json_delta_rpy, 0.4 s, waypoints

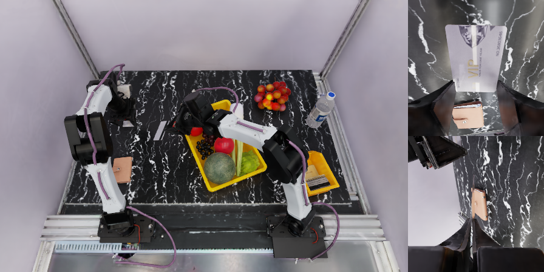R 332 163 158, 35 76 -56, -8 -57 -82, 1. L 408 348 76, 21 -12 -97, -3 -99 12, 53. Camera -172 14 963, 50 1 -86, 0 -100 -1

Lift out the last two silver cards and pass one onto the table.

{"right": {"position": {"x": 0.0, "y": 0.0, "z": -0.1}, "rotation": {"roll": 0.0, "pitch": -0.1, "yaw": 0.1}, "grip": 0.00}, "left": {"position": {"x": 20.0, "y": 30.7, "z": -34.4}, "rotation": {"roll": 8.0, "pitch": -0.2, "yaw": 2.2}, "grip": 0.53}}
